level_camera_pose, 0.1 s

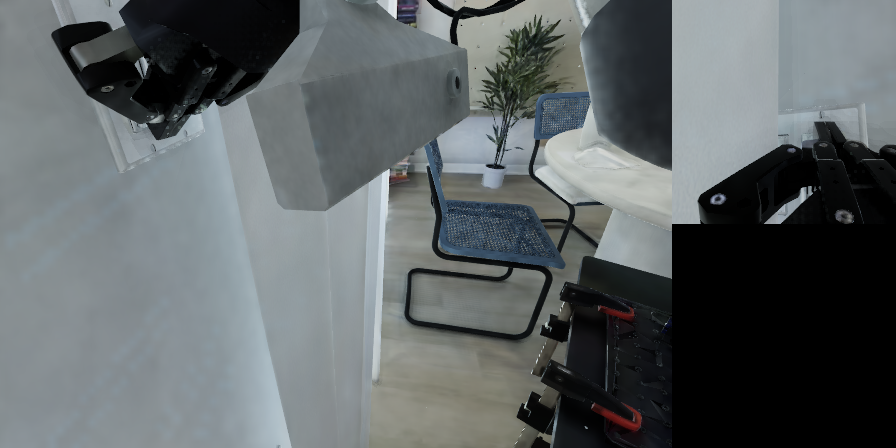R -126 53 240, -67 56 48, -59 -1 -81, 0. Camera 433, -1 52 86, 100 2 0
R469513310433556548441499419000

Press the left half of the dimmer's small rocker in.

R468513311433555550441500420000
